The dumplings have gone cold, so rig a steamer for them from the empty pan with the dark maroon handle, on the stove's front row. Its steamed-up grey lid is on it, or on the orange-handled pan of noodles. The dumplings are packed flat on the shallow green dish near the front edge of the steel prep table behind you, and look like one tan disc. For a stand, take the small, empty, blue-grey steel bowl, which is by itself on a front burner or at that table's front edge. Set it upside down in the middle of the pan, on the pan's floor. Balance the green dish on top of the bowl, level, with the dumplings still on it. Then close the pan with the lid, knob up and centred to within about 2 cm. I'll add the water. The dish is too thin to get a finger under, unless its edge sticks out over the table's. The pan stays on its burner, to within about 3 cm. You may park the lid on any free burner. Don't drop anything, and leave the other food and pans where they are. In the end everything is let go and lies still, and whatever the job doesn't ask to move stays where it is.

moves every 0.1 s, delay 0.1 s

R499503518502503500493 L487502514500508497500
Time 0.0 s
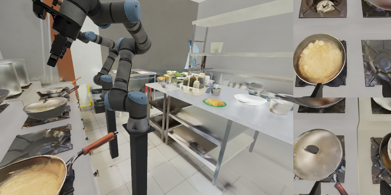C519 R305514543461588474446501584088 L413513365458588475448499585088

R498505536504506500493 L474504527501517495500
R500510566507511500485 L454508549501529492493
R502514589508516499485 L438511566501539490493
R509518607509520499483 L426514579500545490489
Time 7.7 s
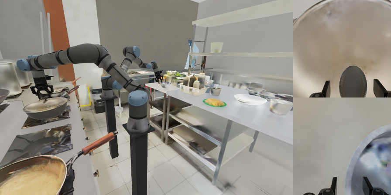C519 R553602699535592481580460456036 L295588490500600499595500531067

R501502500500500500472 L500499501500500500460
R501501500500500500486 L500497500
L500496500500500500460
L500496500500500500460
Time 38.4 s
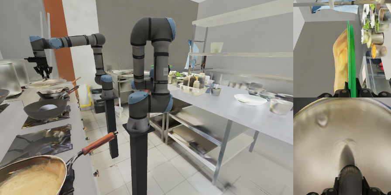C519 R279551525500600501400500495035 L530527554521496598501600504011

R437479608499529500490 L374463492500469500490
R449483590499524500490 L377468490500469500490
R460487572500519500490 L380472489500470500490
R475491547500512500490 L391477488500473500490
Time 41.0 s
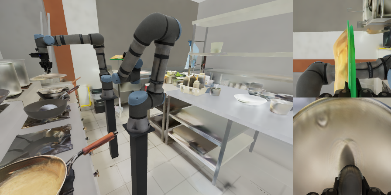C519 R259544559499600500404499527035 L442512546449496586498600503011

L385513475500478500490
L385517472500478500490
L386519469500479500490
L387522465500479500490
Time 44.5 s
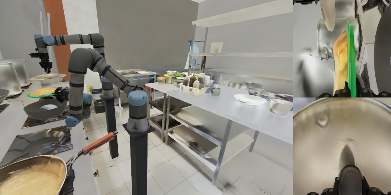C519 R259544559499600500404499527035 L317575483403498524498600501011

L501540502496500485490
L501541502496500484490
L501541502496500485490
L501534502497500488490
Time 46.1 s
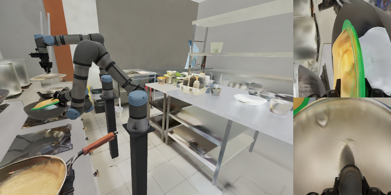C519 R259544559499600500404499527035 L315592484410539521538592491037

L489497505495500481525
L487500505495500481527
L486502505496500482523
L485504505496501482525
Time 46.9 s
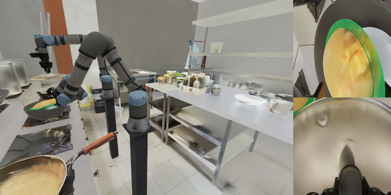C519 R259544559499600500404499527035 L308593485426565518563576485084

L493509503497500487500
L495510503497500488500
L496510502497500489500
L498508502497500490500
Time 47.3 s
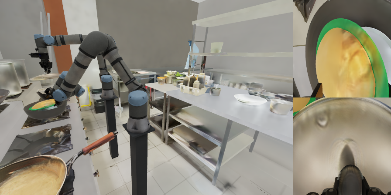C519 R259544559499600500404499527035 L306595486434573516571568483088

L500507502498500490500
L503502501498500492500
L506497500499500494500
L509491499499500497500
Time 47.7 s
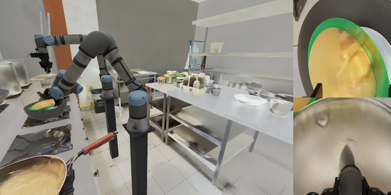C519 R259544559499600500404499527035 L305597486440579514577562482088

L512486498
L518472497
L525462495
L530452494
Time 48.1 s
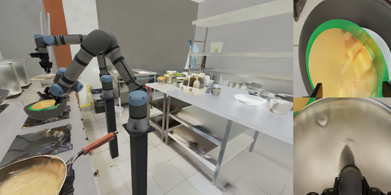C519 R259544559499600500404499527035 L308593486441580514577560481088

L533446492
L534443492
L534442492
L526457494
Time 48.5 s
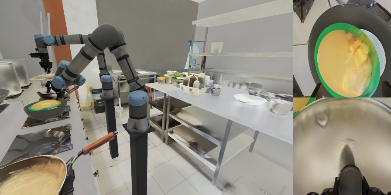C519 R259544559499600500404499527035 L315580484441580514577560481088

L519471496
L512485498
L507493499
L504498500
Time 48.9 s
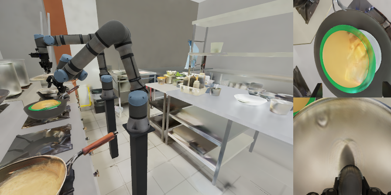C519 R259544559499600500404499527035 L319571483441580514577560481088

L502500500
hold
hold
hold
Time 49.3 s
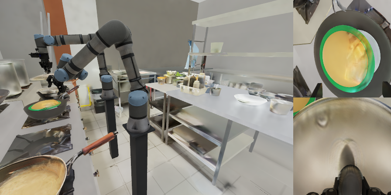C519 R259544559499600500404499527035 L320571483441580514578560481088

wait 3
R507502485500496500490 L504491489500498500500
R515503470500493500490 L509481478500496500500
R528506445500486500490 L519481452500492500500
R539509425500481500490 L528485430500488500500
R547513410500478500490 L534496413500485500500
R552516401500475500490 L539506403500482500500
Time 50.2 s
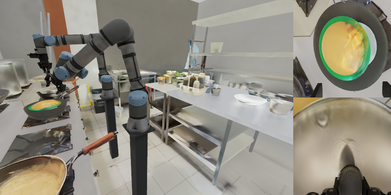C519 R265545548499600500402499518035 L324567473441580510579560486088

R554520397500474500490 L536512410500483500500
R555523396500474500490 L532514421500485500500
R555529397500475500490 L523511444500489500500
R555534398500475500490 L515507465500493500500
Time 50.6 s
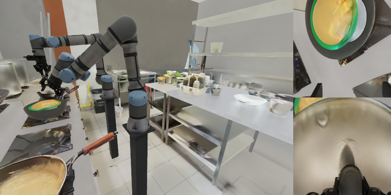C519 R277550524499600500400499497035 L332570452440580502580560497088

R552546402500477500490 L508503481500496501500
R550557406500478499490 L504501491
R540563426500483499490 L502500496
R531567444500488499490 L501499498
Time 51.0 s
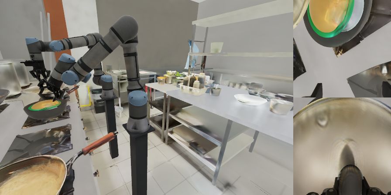C519 R289559500499600500403499477035 L335571445440580500580560500088

R520564465500492500490
R512560480500496500490
R507553490
R503548495
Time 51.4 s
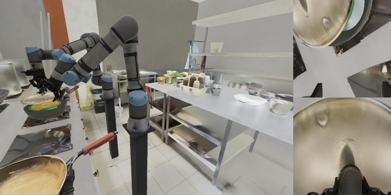C519 R295574490500600500405500469035 L335571445440580499580560501088

R502539498
R501531499
R501522500
R500515500
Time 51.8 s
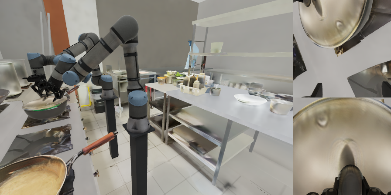C519 R295584489500600499405500469035 L335571445440580499580560501088

R500509500500500500532
R500505500500500500532
R500503500500500500532
R500503500500500500532
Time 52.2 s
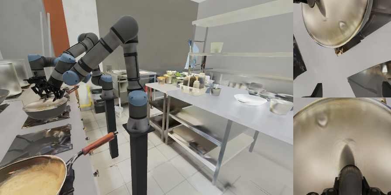C519 R295586489500600499405499469038 L335571445440580499580560501088

R501502500501500500525
R501501501501500500510
R501488501
R501475501
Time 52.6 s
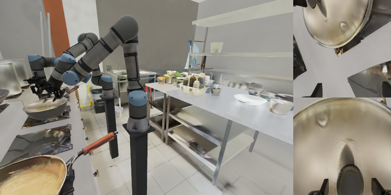C519 R295587489500600500405499469067 L335571445440580499580560501088

R500453500
R499435499
R499419499
R500409499
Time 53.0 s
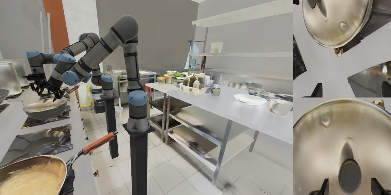C519 R296578489500600500405500469066 L335571445440580499580560501088

R500426500
R500447500
R500468500
R500483500
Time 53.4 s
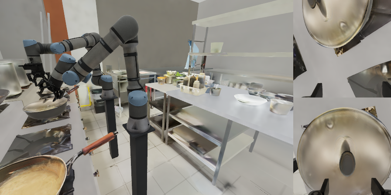C519 R295561489500600500405500469066 L335571445440580499580560501088

R500490500
R500494500
R500496500
R500498500
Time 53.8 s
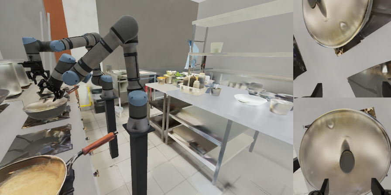C519 R295558489500600500405500469066 L335571445440580499580560501088

hold
hold
hold
hold
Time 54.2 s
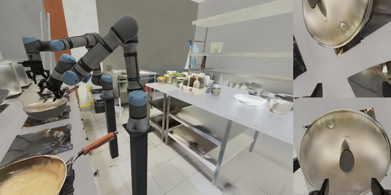C519 R295557489500600500405500469066 L335571445440580499580560501088

hold
hold
hold
hold
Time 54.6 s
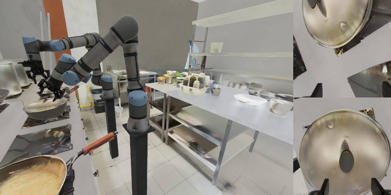C519 R295557489499600500405499469066 L335571445440580499580560501088

hold
hold
hold
hold
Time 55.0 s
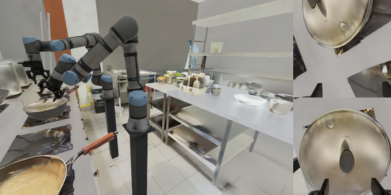C519 R295558489499600500405499469066 L335571445440580499580560501088

hold
hold
hold
hold
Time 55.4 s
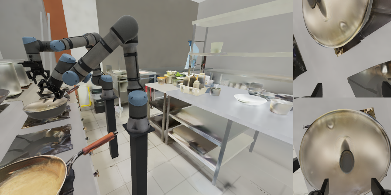C519 R295558489500600500405500469066 L335571445440580499580560501088

done
